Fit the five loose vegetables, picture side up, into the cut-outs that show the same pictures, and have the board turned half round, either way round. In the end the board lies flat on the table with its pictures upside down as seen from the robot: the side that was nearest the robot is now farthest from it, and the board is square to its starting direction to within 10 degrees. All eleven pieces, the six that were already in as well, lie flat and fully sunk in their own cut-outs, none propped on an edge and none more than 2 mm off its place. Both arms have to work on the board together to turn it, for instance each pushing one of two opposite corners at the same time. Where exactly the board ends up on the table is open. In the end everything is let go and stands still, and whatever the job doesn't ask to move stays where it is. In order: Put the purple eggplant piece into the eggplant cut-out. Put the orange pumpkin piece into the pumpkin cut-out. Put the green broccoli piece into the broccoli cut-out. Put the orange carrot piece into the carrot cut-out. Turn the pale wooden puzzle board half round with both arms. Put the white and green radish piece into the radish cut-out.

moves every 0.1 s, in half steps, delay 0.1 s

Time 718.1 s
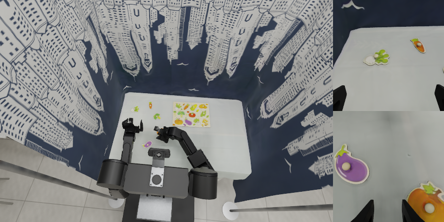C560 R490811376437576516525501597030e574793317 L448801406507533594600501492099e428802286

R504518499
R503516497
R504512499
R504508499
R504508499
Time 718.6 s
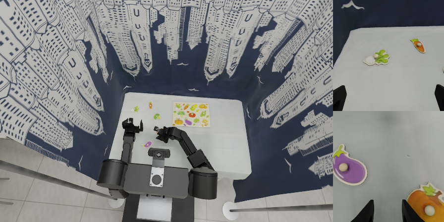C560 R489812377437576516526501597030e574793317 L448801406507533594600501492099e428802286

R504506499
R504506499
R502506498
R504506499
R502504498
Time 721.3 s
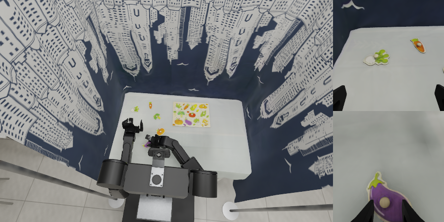C560 R473815364431570519526499597030e564799307 L448801406507533594600501492099e428802286

R490494500
R490494500
R490492500
R490492500
R492494500
R496496501
hold
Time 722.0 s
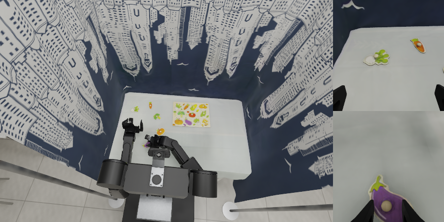C560 R472815364430569519526500597030e564799307 L448801406507533594600501492099e428802286

hold
R498508500
R498516498
R499522496
R501516496
R501516496
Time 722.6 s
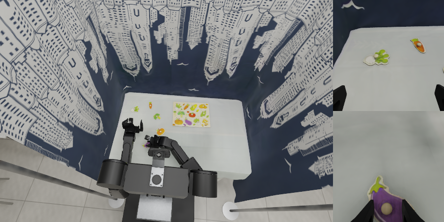C560 R471817364430569519526499597030e563799307 L448801406507533594600501492099e428802286

R502516498
R503520497
R505522497
R505516497
R505510497
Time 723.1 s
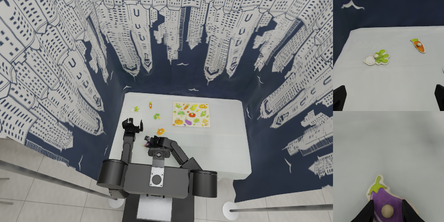C560 R471819364430568519525500597030e563799306 L448801406507533594600501492099e428802286

R504506499
R504506499
R504506499
R504506499
R502504498
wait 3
R502500500498500498476
R502500500500500498476
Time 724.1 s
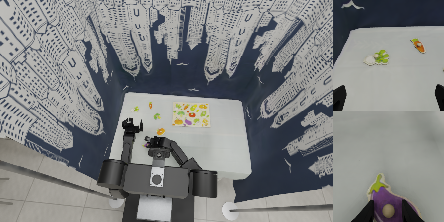C560 R471820364430569519525500597025e563799306 L448801406507533594600501492099e428802286

R500498500500500502487
hold
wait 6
R502480502501502504490
R500460502504502511490
R521452517505512513490
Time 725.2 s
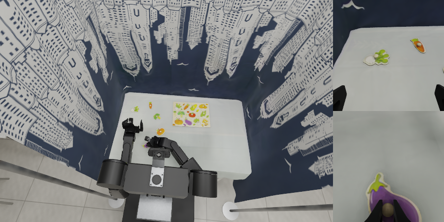C560 R471820364430569518525501597012e564799306 L448801406507533594600501492099e428802286

R544448532506522512490
R539464527505518507490
R541478528503520505490
R550486534502528502490
R552490532502526500490
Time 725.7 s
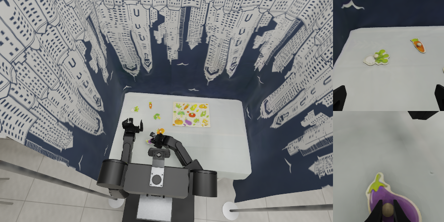C560 R480814370430564531541502591012e567800302 L448801406507533594600501492099e428802286

R554492535502524498490
R556490541502528498490
R553490537503526497490
R552492534503526497490
R555490537502528498490
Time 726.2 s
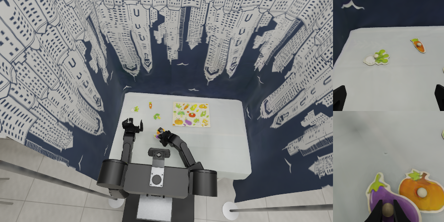C560 R493814379440566545561502579012e569800297 L448801406507533594600501492099e428802286

R550490534502524500490
R551490536502526498490
R559492540502530498490
R548490533502526500490
R548490533500526498490
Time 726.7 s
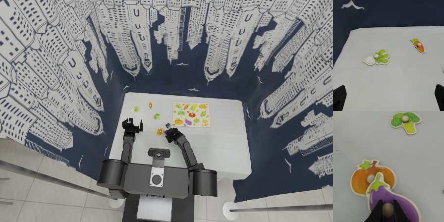C560 R508814388453567558578501562012e569800294 L448801406507533594600501492099e428802286

R550490540500528500490
R541488536502524502490
R545488539502526500490
R550490544500530500490
R542492540500526500490
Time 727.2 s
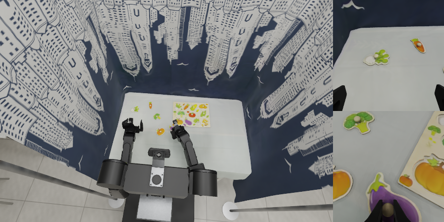C560 R521814395468568566590501543012e567801294 L448801406507533594600501492099e428802286

R545486547502524500490
R552482553502528500490
R549484548502526498490
R543486547502526500490
R543488545502526500490
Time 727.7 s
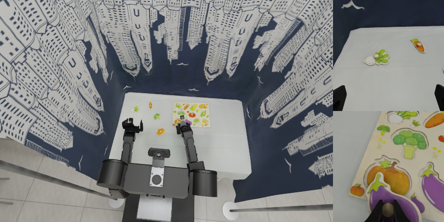C560 R534814403485570570598500521012e565801297 L448801406507533594600501492099e428802286

R541484544502524500490
R522484532502514500490
R515490526502510502490
R517494524502510502490
R523492526502512500490
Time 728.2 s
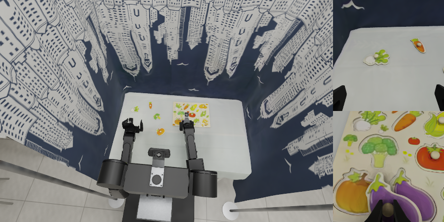C560 R542815409495571570600501506012e562801301 L448801406507533594600501492099e428802286

R517488524504510499490
R507488522504508501490
R503494515
R501496513
R502498511
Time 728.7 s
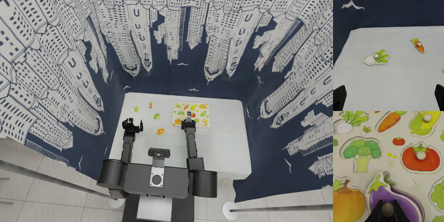C560 R546816411500571570600501500012e562800302 L448801406507533594600501492099e428802286

R504502509
R503500507
R501498504
R499492506
R499492506
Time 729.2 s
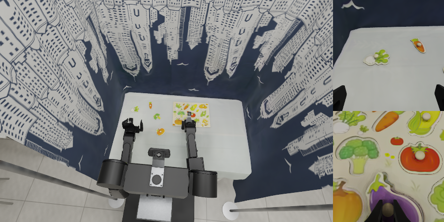C560 R547818411500571571600501499011e562800302 L448801406507533594600501492099e428802286

R499492506
R499492506
R499494506
R497494503
R497494503
R497496503
R497494503
R497494503
R497496503
R497496503
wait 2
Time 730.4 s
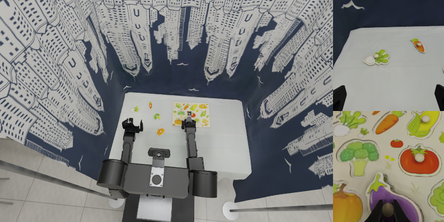C560 R547817412500570571600501499011e562800303 L448801406507533594600501492099e428802286

hold
R502506498502500498490
R507510497
R508516494500502498490
R508522490
R510524490
R508522490
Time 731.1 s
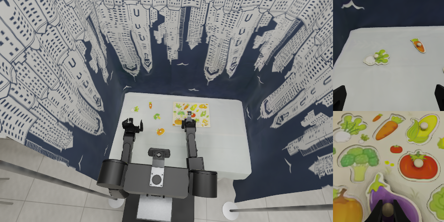C560 R547816413500567574600501499011e562800303 L448801406507533594600501492099e428802286

R508520490
R507516489
R507516489
R507516489
R507516489
R507514489
R504510493
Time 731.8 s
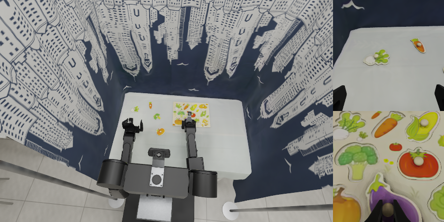C560 R547818413500568573600501499011e562800302 L448801406507533594600501492099e428802286

R503504497
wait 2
R500496498
R497490495498502498490
R498494498
R494500499
